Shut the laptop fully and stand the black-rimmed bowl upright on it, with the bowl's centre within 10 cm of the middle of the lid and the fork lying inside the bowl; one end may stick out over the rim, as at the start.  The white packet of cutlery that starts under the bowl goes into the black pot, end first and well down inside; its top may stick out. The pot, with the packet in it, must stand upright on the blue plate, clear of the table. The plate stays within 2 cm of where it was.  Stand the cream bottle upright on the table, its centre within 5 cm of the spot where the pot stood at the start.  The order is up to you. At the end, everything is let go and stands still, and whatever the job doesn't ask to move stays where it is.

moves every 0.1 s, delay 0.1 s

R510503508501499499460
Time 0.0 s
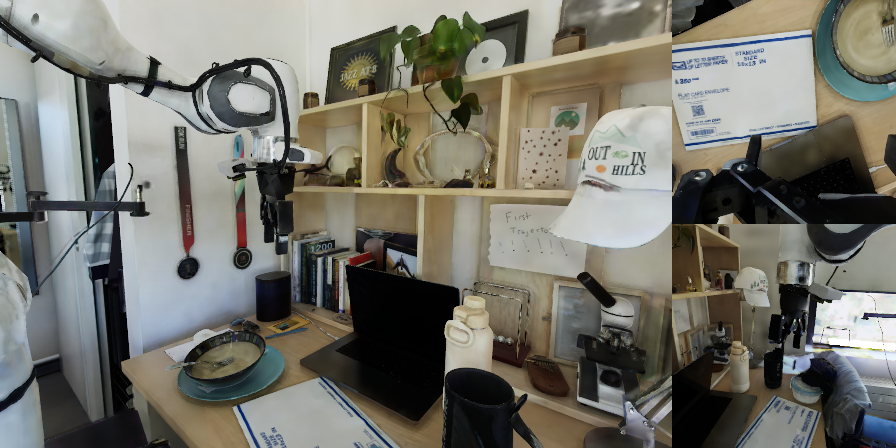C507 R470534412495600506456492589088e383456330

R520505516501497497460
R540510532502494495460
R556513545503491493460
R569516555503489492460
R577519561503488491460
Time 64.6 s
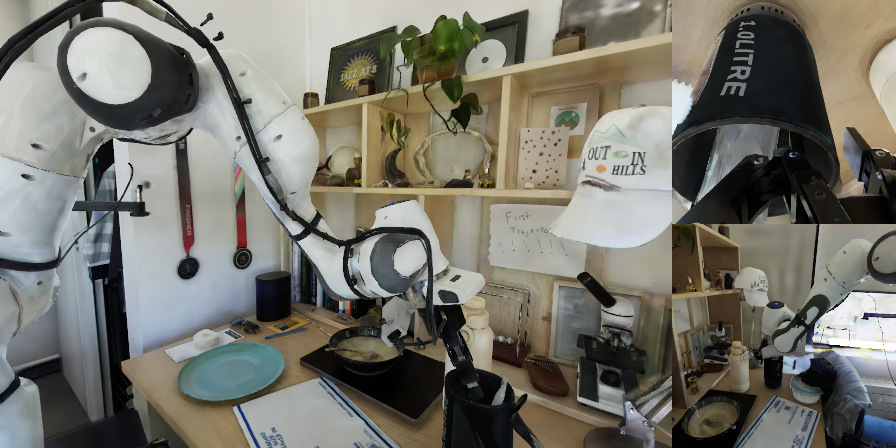C507 R563588385540592493515501599036e443471354

hold
hold
hold
hold
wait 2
R500499500500500500464
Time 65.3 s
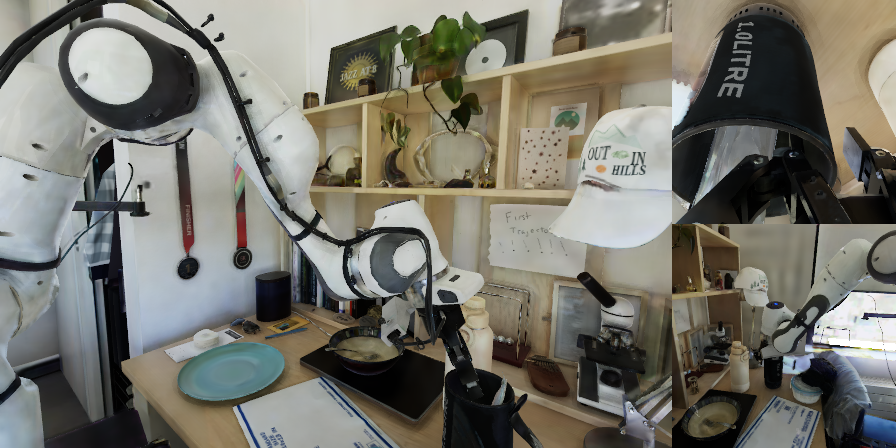C507 R563588385540592493515501599036e443471355

R500499500500500500464
R499500500500500500467
R499500500500500500477
R499500500500500500487
R499500500500500500491
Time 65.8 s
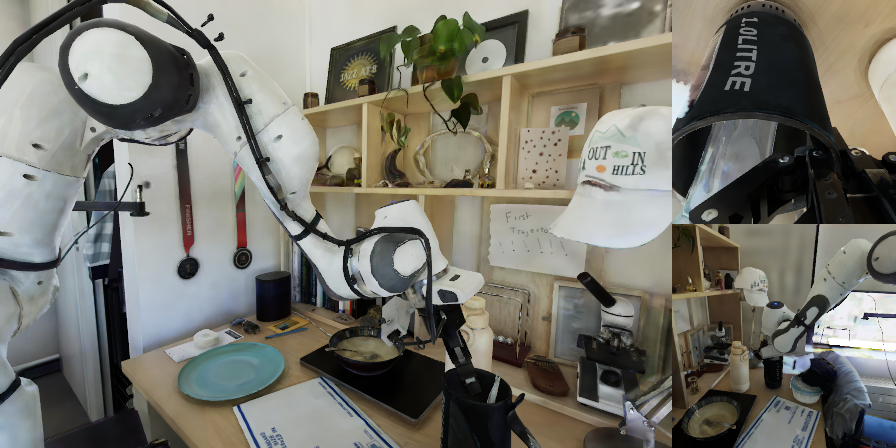C507 R563588385540591493515501599009e443471355

R499500500500500500491
R499500500500500500491
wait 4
R499490500
R499479500
R492462504500499500491
R484446508500497500491
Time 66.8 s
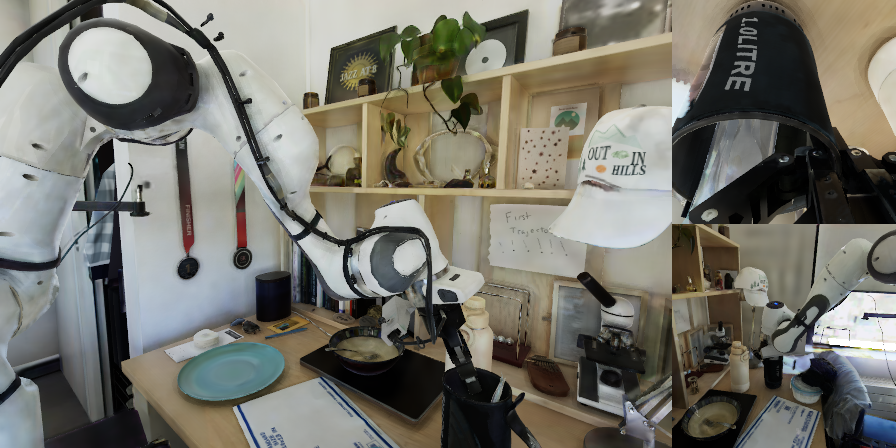C507 R563587385540591493515501599009e442471354

R463449519500493501491
R443460528500490502491
R426476533500487503491
R418487534500486503491
R417492533500485502491
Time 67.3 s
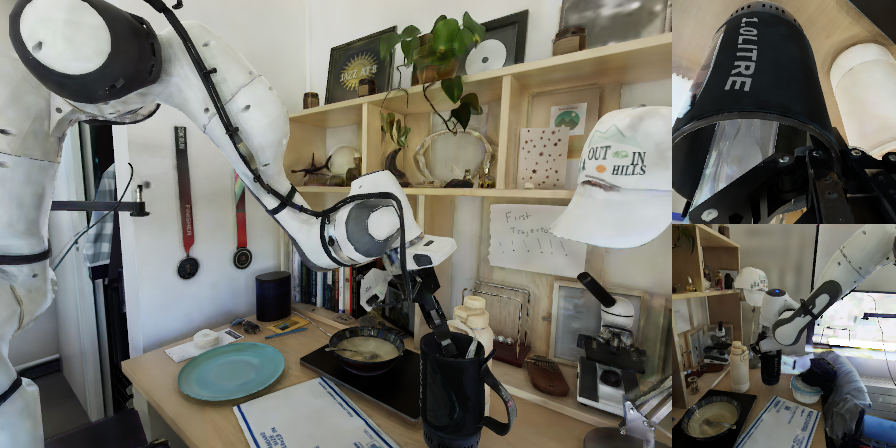C507 R552575395541591497506500600009e431464353

R419491532500485501491
R422490532500484500491
R424489531500484499491
R426488531500483498491
R427489531500483498491
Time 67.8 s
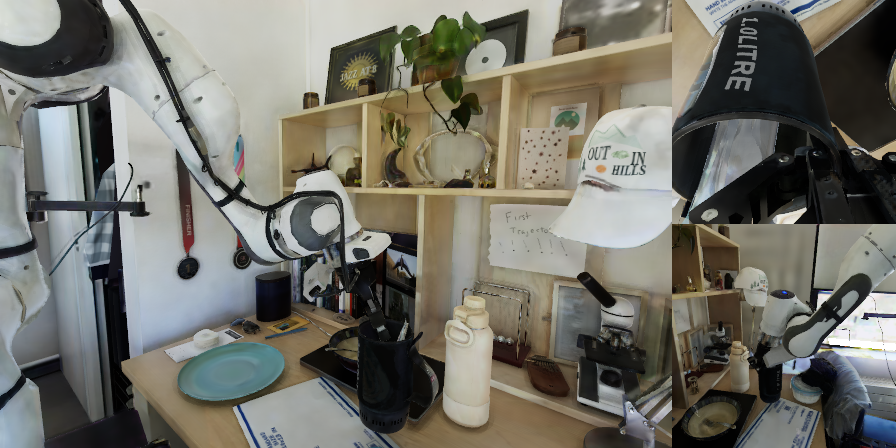C507 R524576410539592504489500599009e416458351

R427489530499484498491
R428489531499484498491
R429488531500484498491
R430488532501484498491
R431489532501485498491
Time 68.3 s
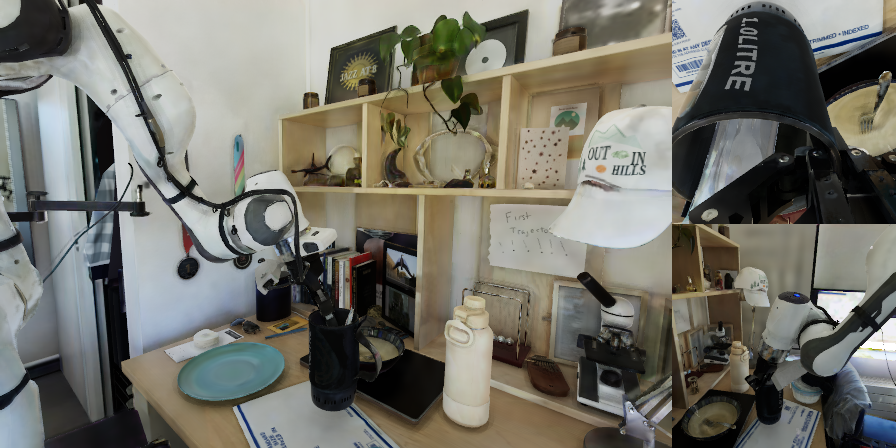C507 R497576424537592511470501595009e403455348

R431489532501486499491
R431489533501486499491
R431489533501486499491
R432490533501486499491
R433491533501486499491
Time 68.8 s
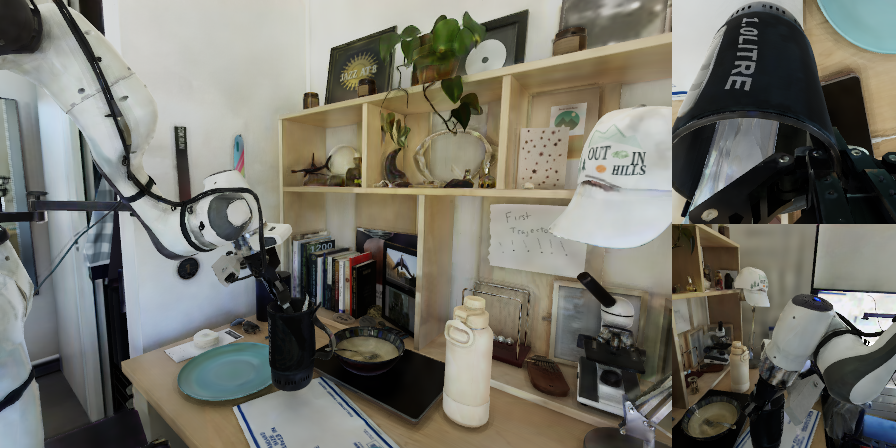C507 R471575438535592518452501588009e394454345

R433491533501487499491
R434491533501487499491
R434491534501488499491
R434492534501488500491
R439495532500489500491
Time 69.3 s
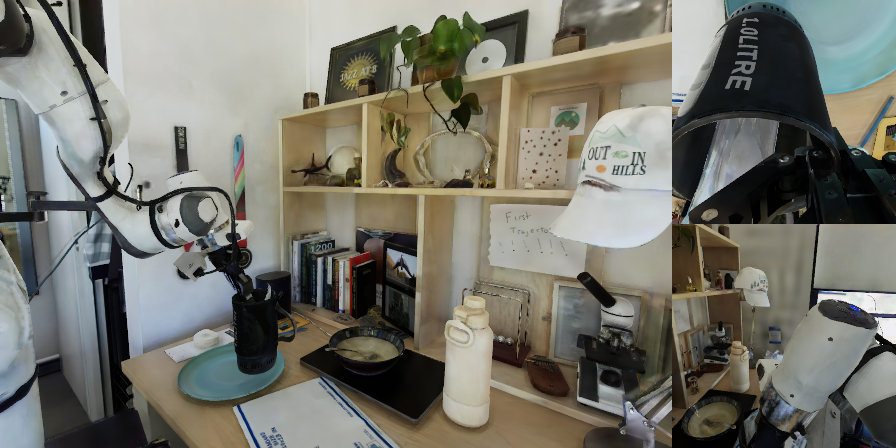C507 R444575451531592525436500577009e389454344

R444497532500490500491
R460505525500493500491
R474513520500495500491
R489512514
R499507511
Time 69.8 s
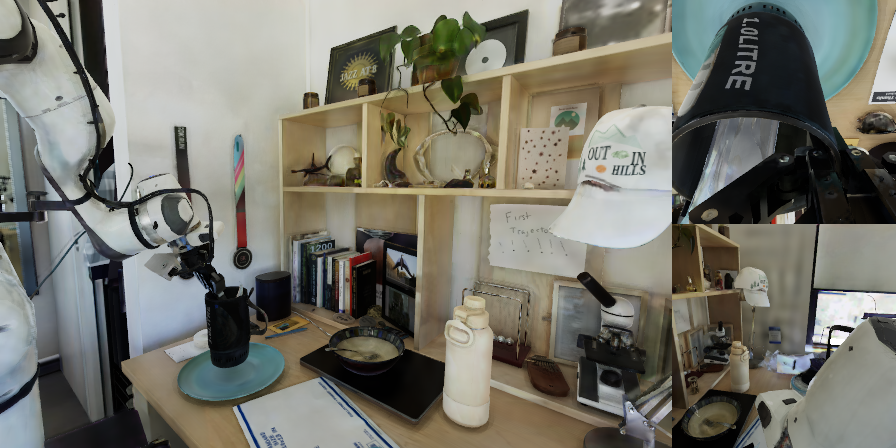C507 R425577459528592529428501569009e387455346

R505501510
R506496510
R505503509
R504511509
R503517507
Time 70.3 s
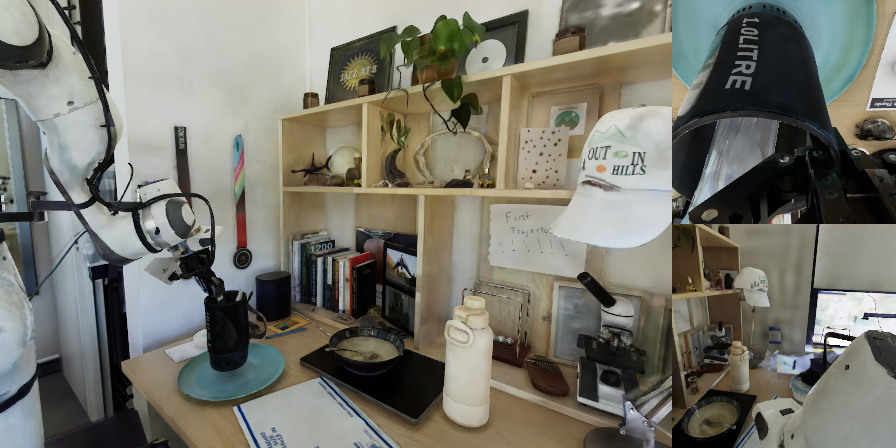C507 R425580460528592529428501569009e389455349

R502520506
R502518506
R502515507
R502508507
R501503507
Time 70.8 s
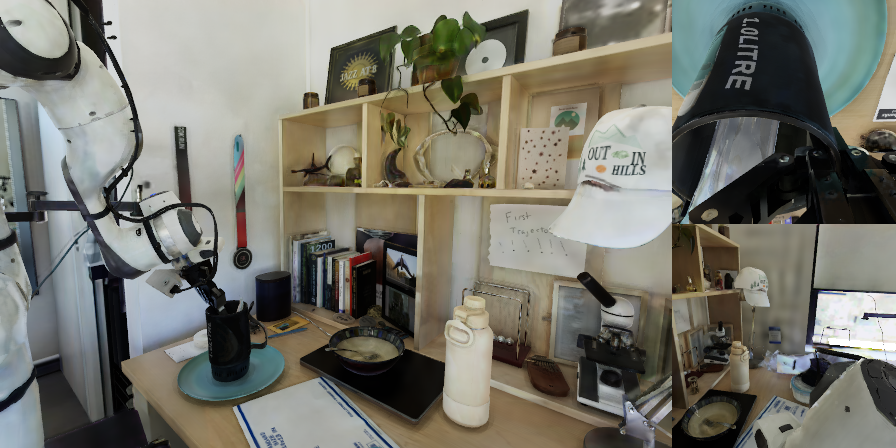C507 R425587460528592529427501569009e394455354

R501500506
R500500504
R500500504
R500500503
R500500503
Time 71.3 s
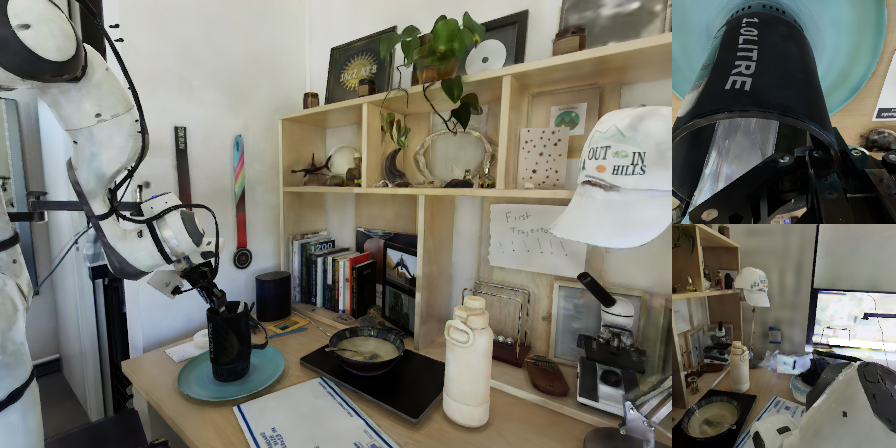C507 R425587461528591529427501569009e395455355

R501500502
hold
hold
hold
hold
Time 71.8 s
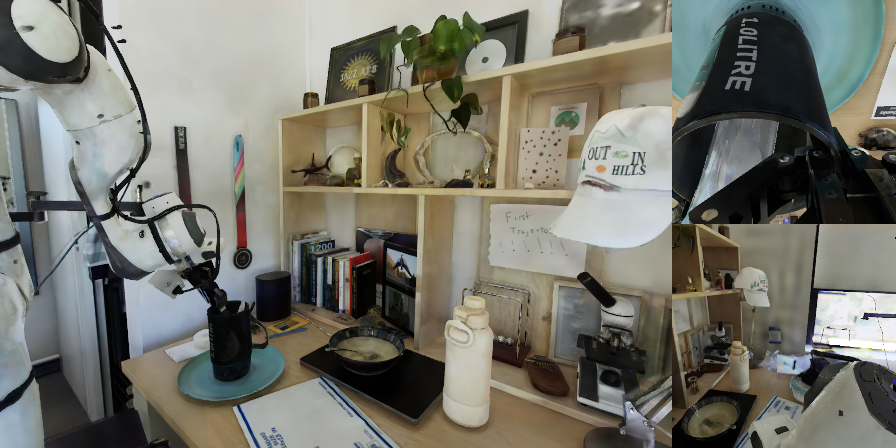C507 R426587461528591529428500569009e395456356

hold
R500500500499500500521
R500500500499500500521
R500500500499500500521
R499501499499500500511
R499501498
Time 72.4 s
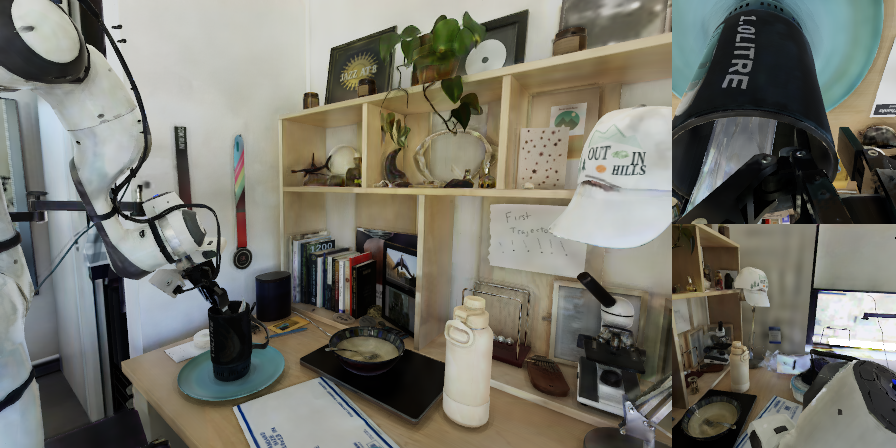C507 R426587462528591530428500569029e395456356

R499501498
R500501498
R500501498
R500501498
hold
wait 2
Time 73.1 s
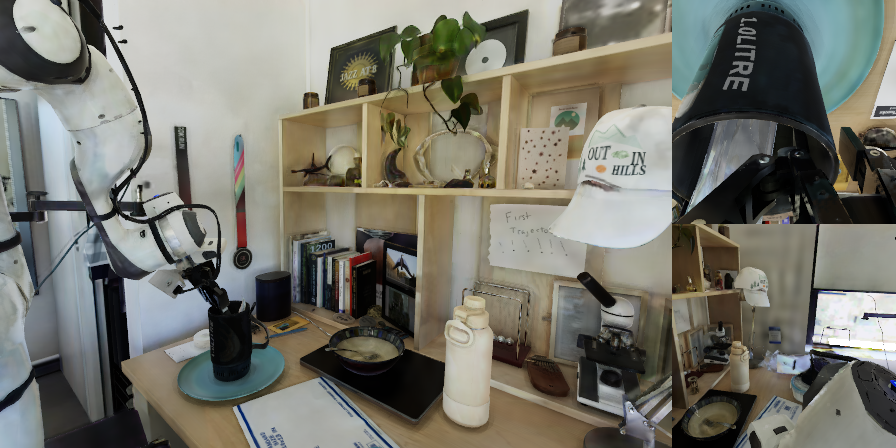C507 R426587462528592529427500569030e395456356

R496488495
R492476492
R492453484500501499540
R495433475501501497540
R522430468502504496538
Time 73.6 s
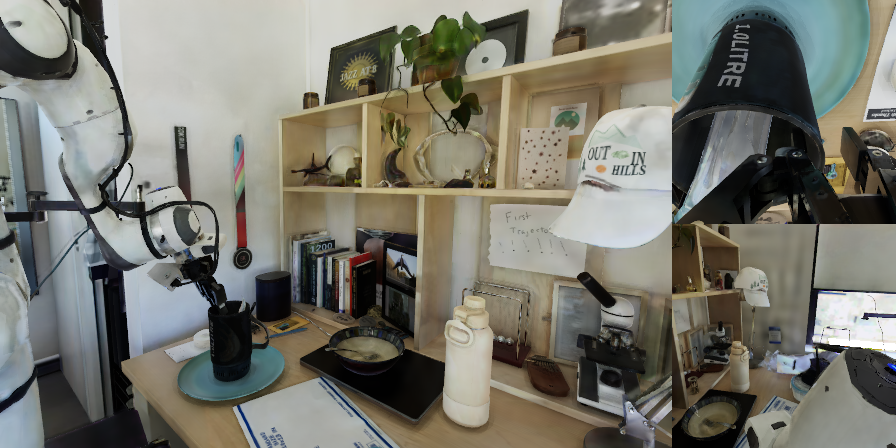C507 R423583461524593527428499569037e392455352

R546434463503507495528
R570448462502510496519
R581461463501512498510
R584469467501512499500
R585471471501512500500
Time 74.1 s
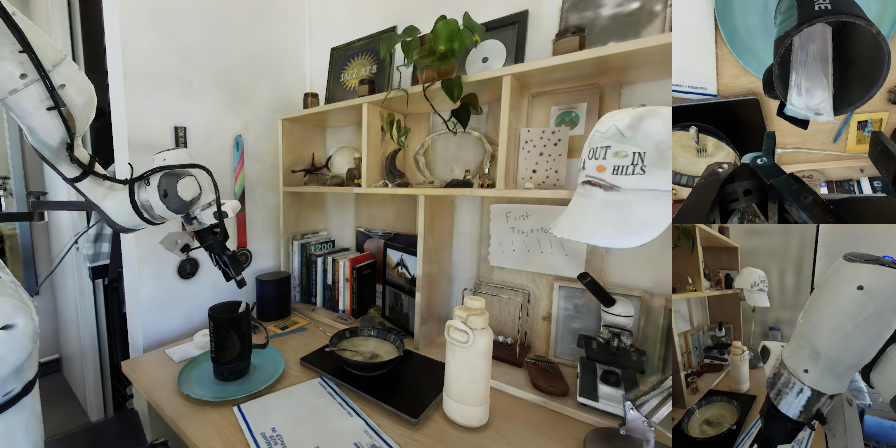C507 R441562451530592525435500576070e382455335

R586470474500512500500
R587469476500512500500
R587471478500512500500
R589474479500512500500
R591479480499512500500
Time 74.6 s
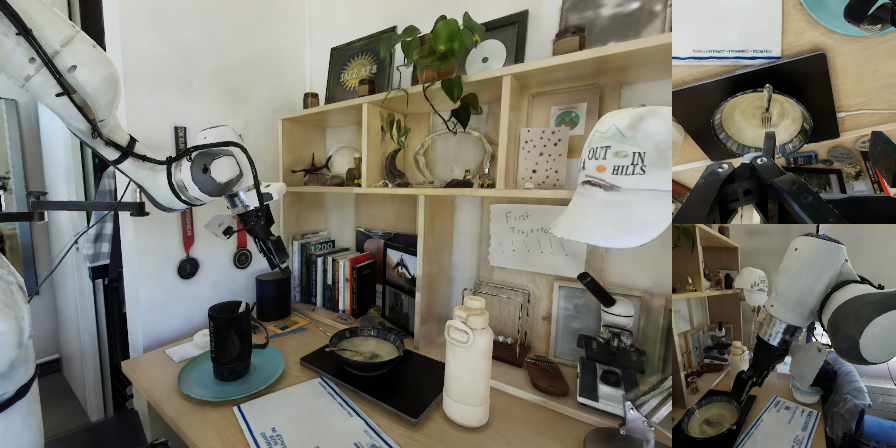C507 R472551440533592521447500585070e386455335

R593482480499512501500
R595485479499512500500
R596488479499512500500
R597492478498512500500
R598494478498512500500
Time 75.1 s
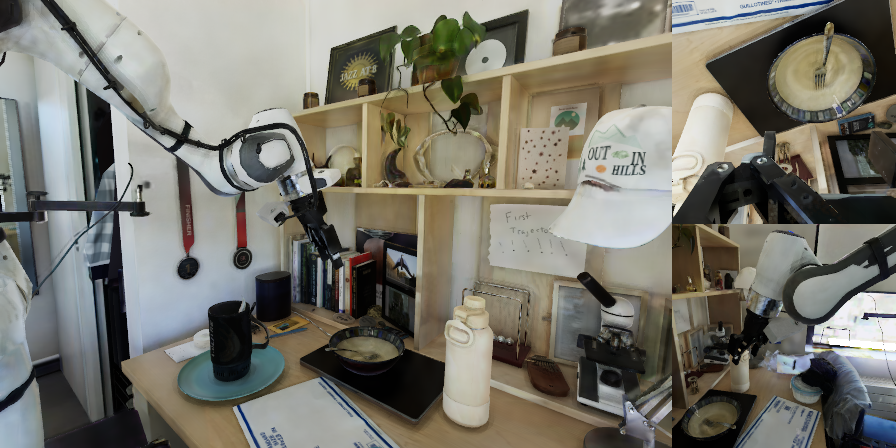C507 R503545432535592516460499592070e397454343

R599498478498512500500
R600500478498512500500
R600503478498512500500
R599504478499512500500
R593505480499511500500
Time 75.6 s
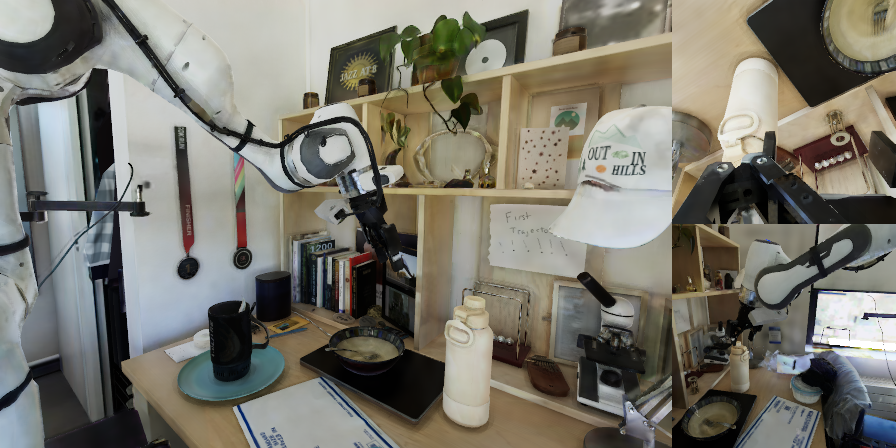C507 R535544423536593510474500597070e414458352

R587504481499511500500
R576503484499509500500
R566502486499508500500
R552500489499506500500
R542499491499505499500
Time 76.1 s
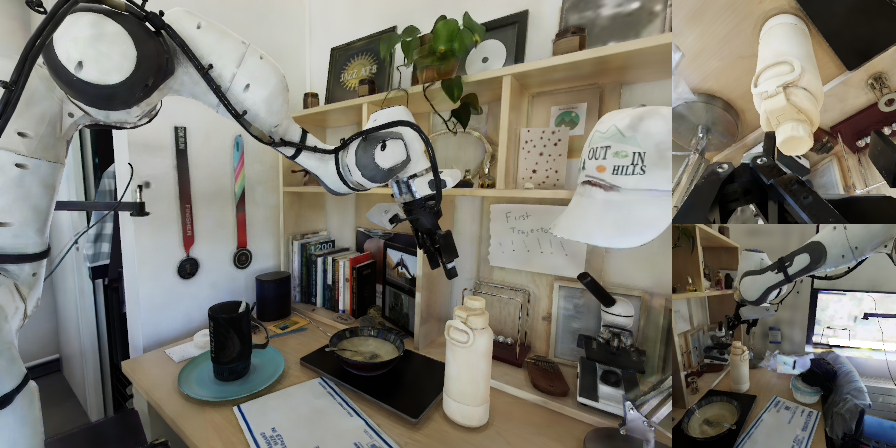C507 R560546417536593506485500599070e431465360

R529498493499503499500
R520498494
R514497494
R511497493
R510497492
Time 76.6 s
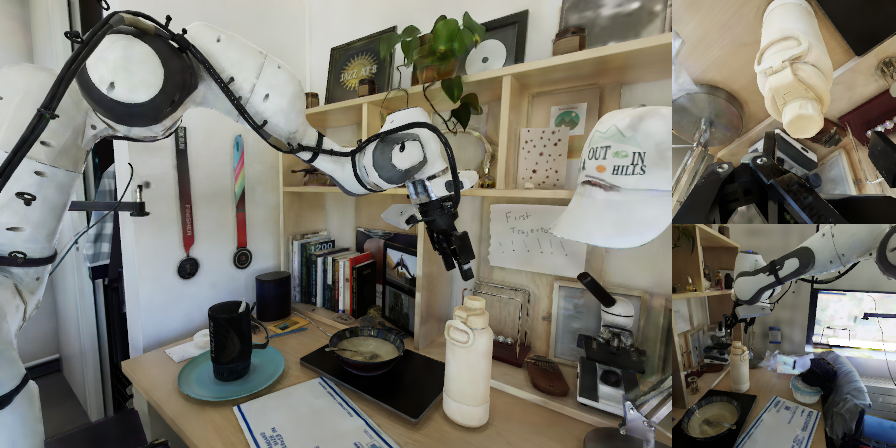C507 R567547417536593505488500599070e437469362

R509498492
R508499492
R506500495
R503500497
hold
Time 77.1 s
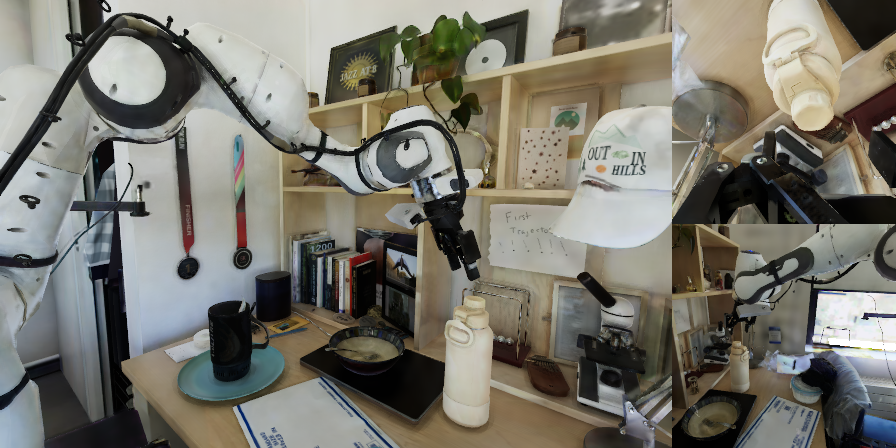C507 R569546415537593504489500599070e438470362

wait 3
R503510501
R507519502
R510528502
R514532503
R518532503
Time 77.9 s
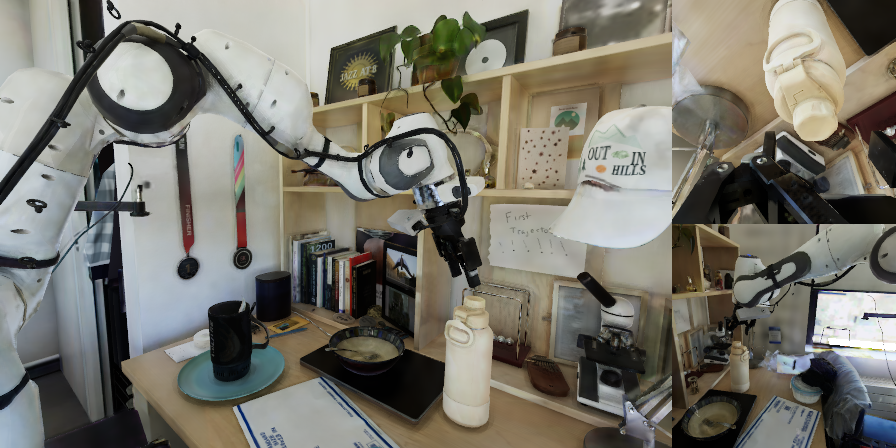C507 R570551415535594503489501599070e440471363

R519531503
R518525502501500497500
R516520502501500497500
R512511502502500497500
R509504502502500497500
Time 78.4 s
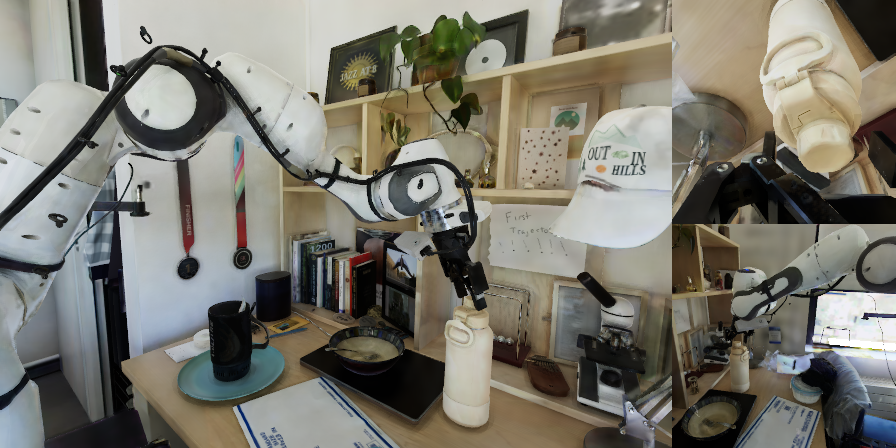C507 R574562416535594502489502599070e444476365

R507499502502500497500
R505497502
R505498502
R504499502
R503500501
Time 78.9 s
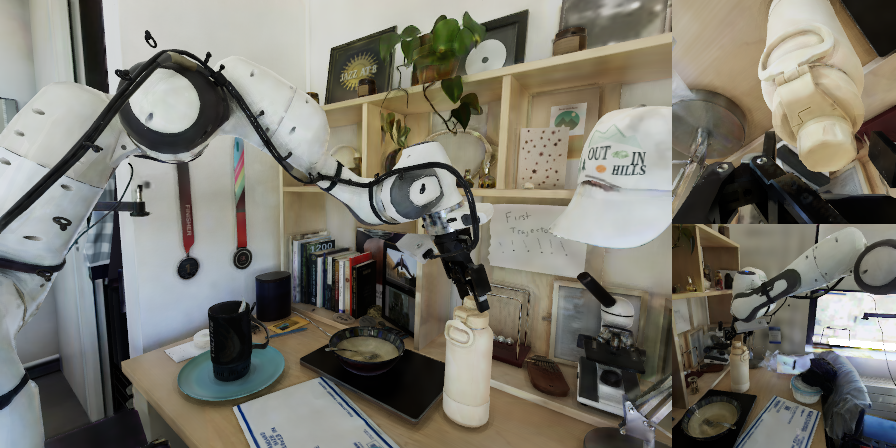C507 R575562416536593503489501599070e445477365

hold
hold
R499501500
R498501500
R498501500
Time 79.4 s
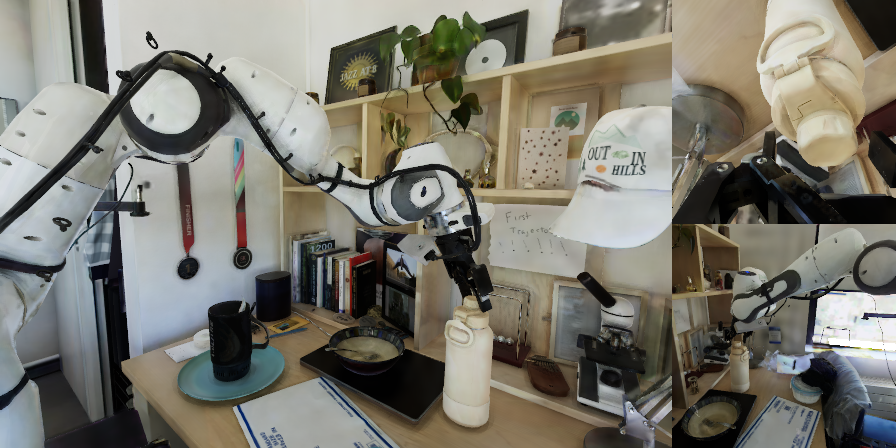C507 R576562416537593504488501599070e445477365

R498500500
R498500500
R498499500
R498499500
R498499500500500501460
R498499500500500501460
R498499500500500501460
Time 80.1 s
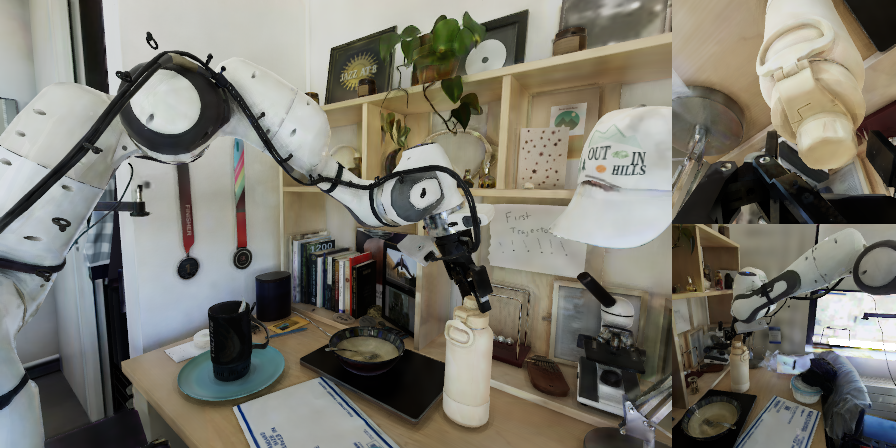C507 R576563416537593504489500599062e445477365

R498499500500500501460
R498499500499500500460
R499499500499500500460
R499499499499500500460
R499499499499500500460
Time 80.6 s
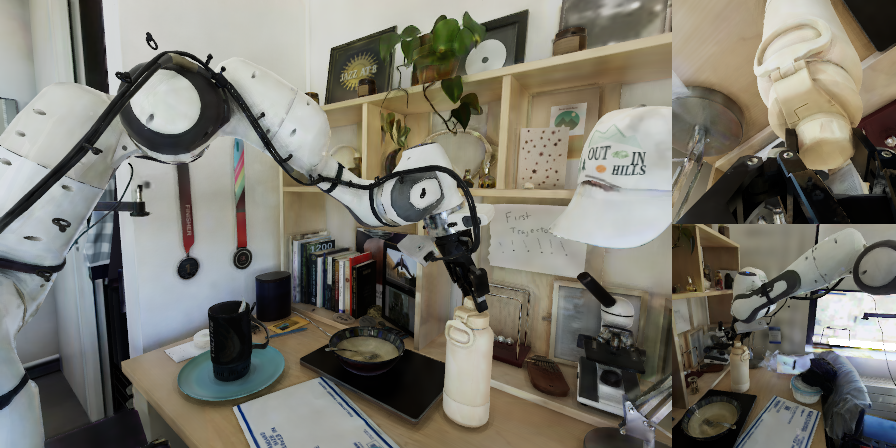C507 R576563416537593504489500599042e445477365

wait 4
R499489499
R499480499
R496466494499501500490
R495453490500502499490
R486456474500505499490
R477464458500508498490
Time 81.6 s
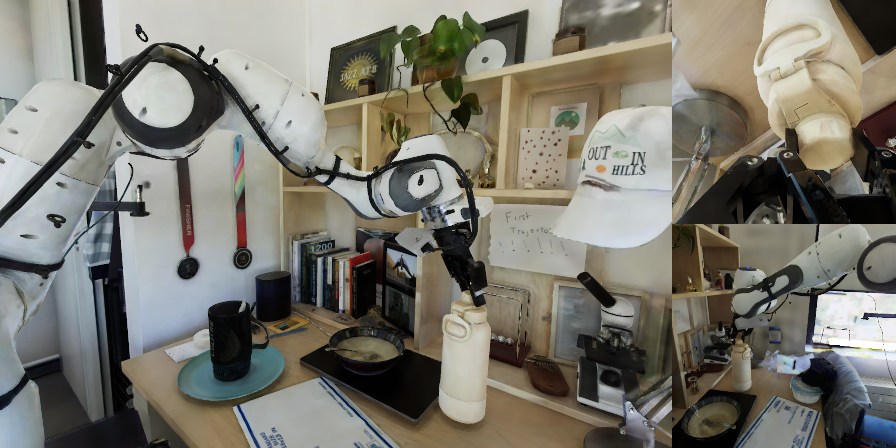C507 R574557415535593503490501599042e443475364

R471477442500511498490
R468487432500512498490
R474490428501512498490
R482490427502512497490
R492490432502512496490
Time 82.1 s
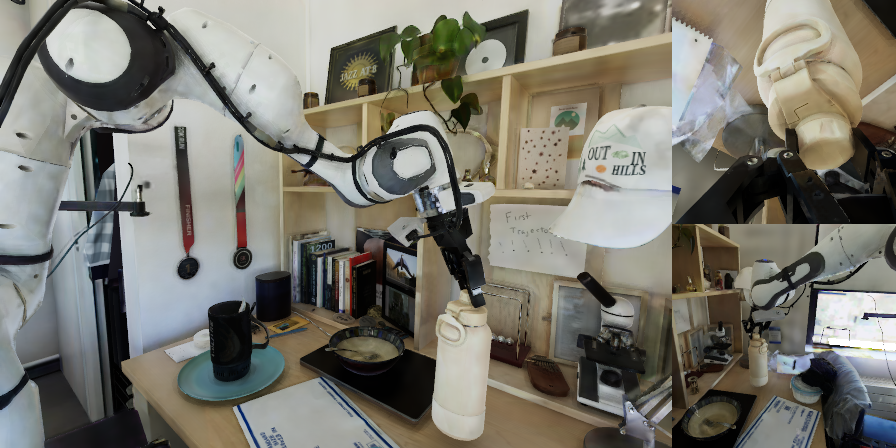C507 R565553394533594497502502600042e433466357

R500490437501511495490
R504495453501508495490
R507500467501506495490
R508498484501504495490
R508495494501502494490
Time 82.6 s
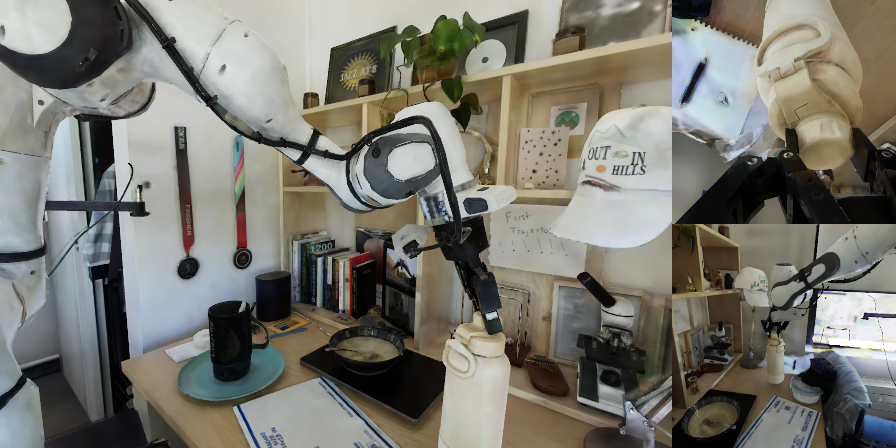C507 R562554372532594493513503599042e429462351

R509490500501501494490
R510488501501501494490
R510495501501501495490
R510503501501501495490
R508509500501501496490
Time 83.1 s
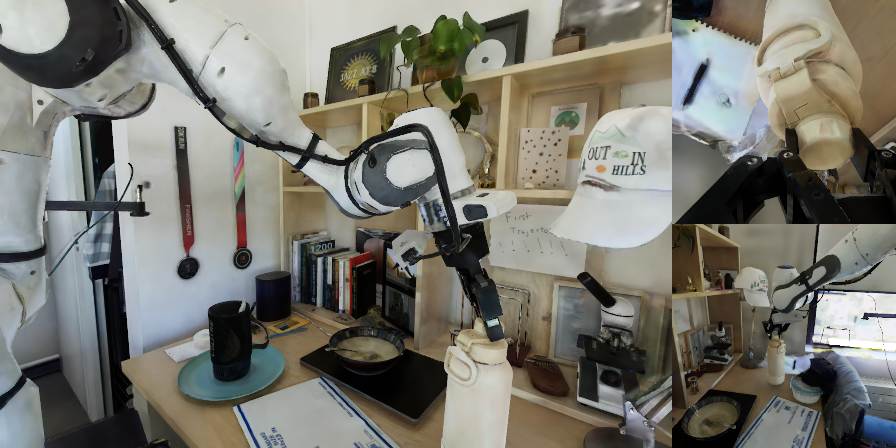C507 R563556372534594493514502599042e429462351

R507514499501501497490
R509514499500500497490
R510513499500500497490
R512507499500501497490
R512502499500501497490
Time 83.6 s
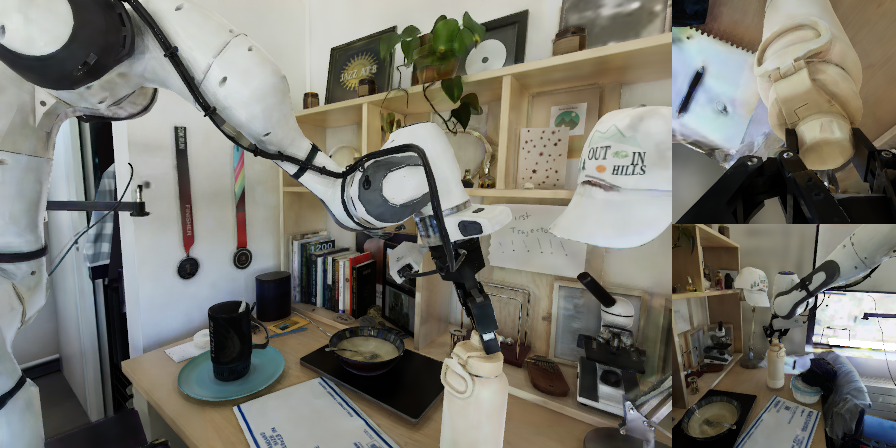C507 R561562372534594494514501599042e429463351

R513498499500501496490
R512496499500501496490
R512497498500500496490
R511497498500500497490
R510498498
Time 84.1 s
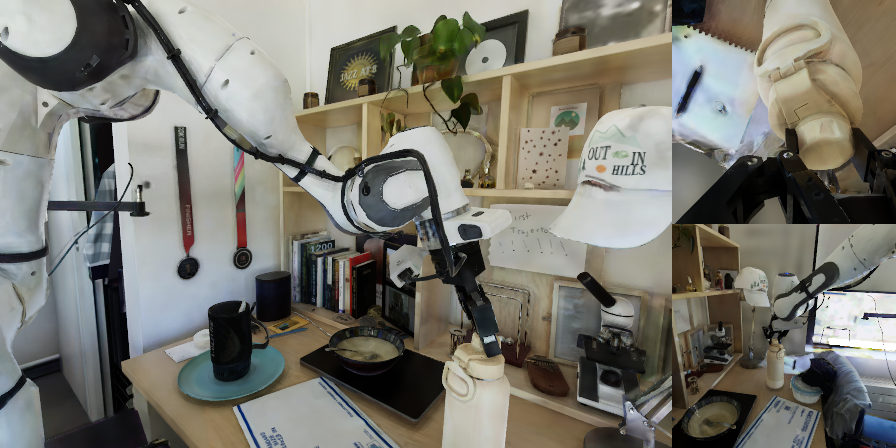C507 R562562372535593494515501599042e430463351

R508499498
R506499499
R505498500
R504498501
R502499501
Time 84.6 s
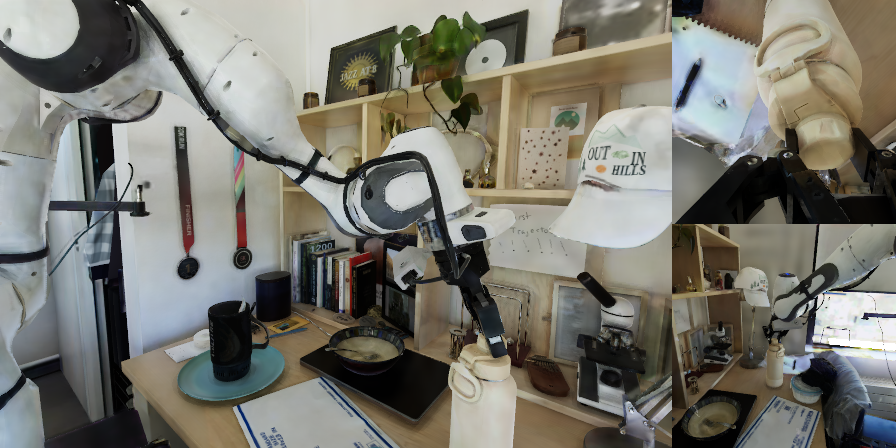C507 R564562371537593494515501599042e431463351

hold
hold
hold
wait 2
R499500500500500500528
R499500500500500500528
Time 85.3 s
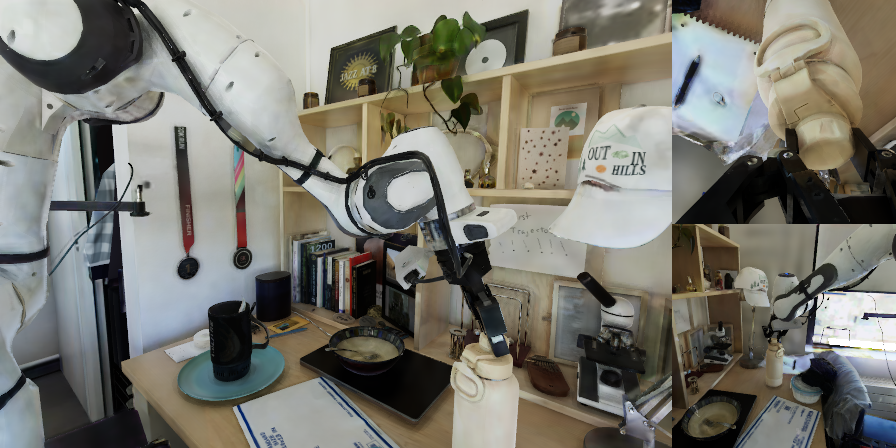C507 R565562371537593494515501599042e431464351

R499500500500500500528
R498501500500501501521
R495505499500501502512
R494507499
R494506499
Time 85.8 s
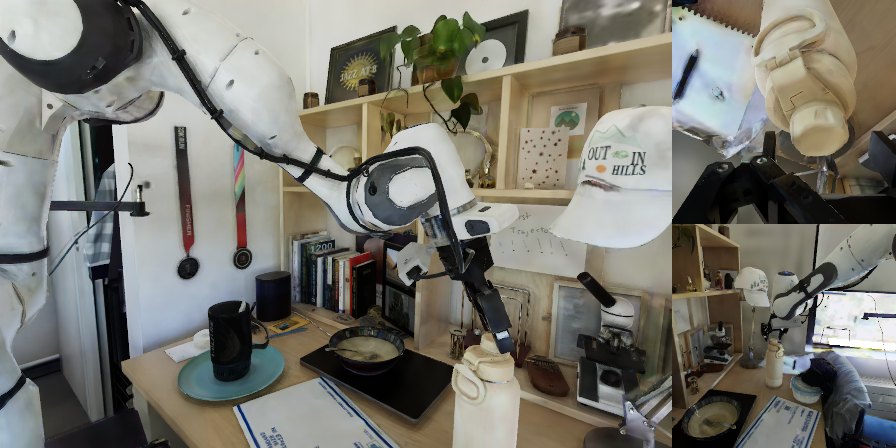C507 R566560372538592494515500599070e431464351

R495506499
R496504500
R497503500
hold
hold
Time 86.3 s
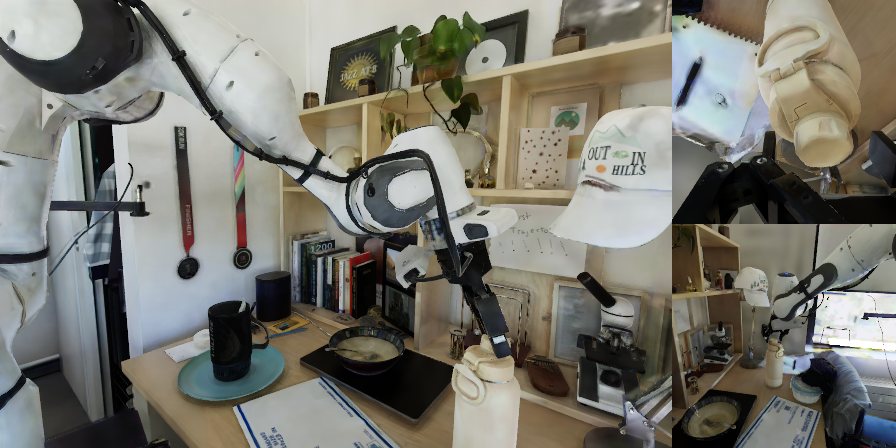C507 R565562371536593494515501599070e431464351

hold
R496490502
R493480503
R487466503
R482454504
R481452505
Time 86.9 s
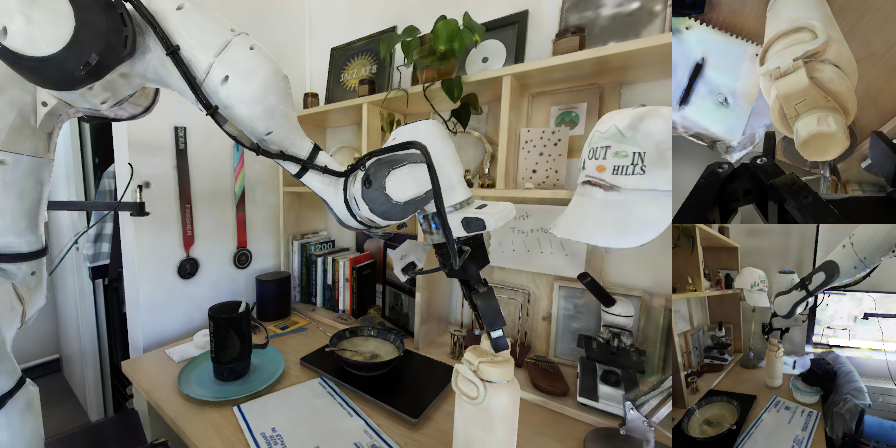C507 R563558371536593494516501599070e429462351

R481455504
R484466504
R487476503
R492487502
R495494502
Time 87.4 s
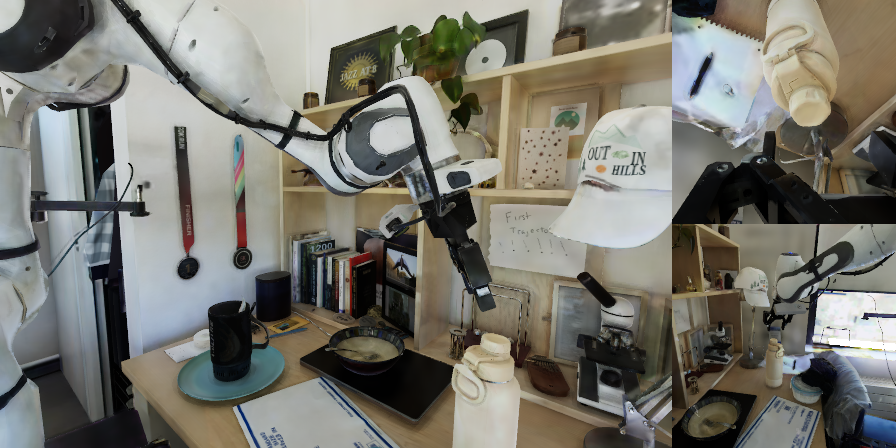C507 R558544372536593494516500599070e421459348

R496498501
R497499501
R497499502
R497499502
R497498501
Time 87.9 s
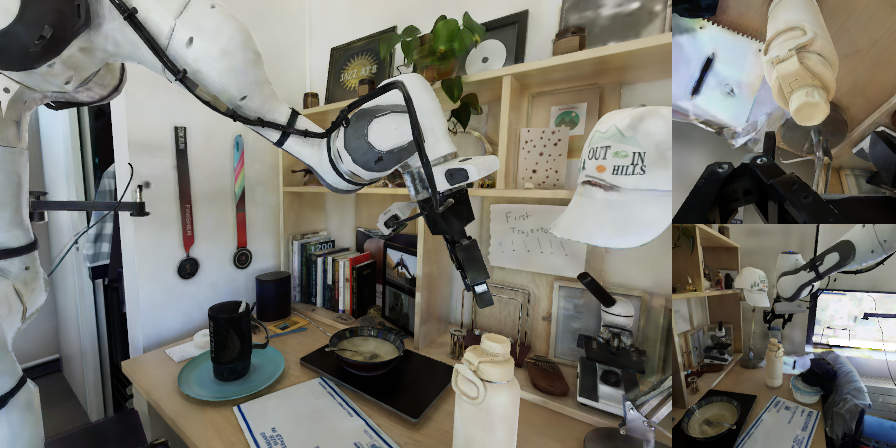C507 R558543373536593494516501599070e421459347

R498498500
R499498499
hold
hold
hold
